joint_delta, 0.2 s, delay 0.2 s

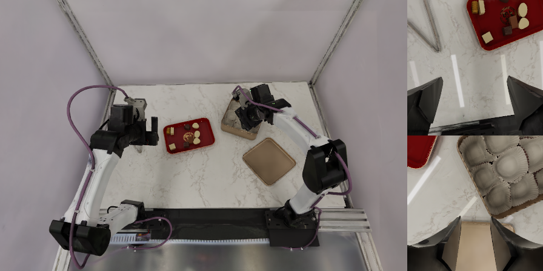R joints 20 96 78 -38 -9 -18, 377 -146 158, 46 35 -81, 65 -76 4, 39. L joints -9 62 67 -53 1 -3, 266 259 244, 65 -13 -75, -12 -99 6, 87. Camera -164 13 974, 51 3 -86, 0 -100 -3

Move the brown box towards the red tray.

R516685666385463263484 L507501517484486531500
